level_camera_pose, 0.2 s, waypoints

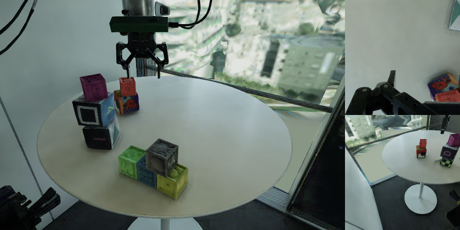R -81 206 590, 3 100 1, -100 3 -1, 88. Camera 389, 2 49 87, 100 -3 0
R480551398503600501400503499088

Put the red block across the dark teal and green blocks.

R474550407500600499401500489088
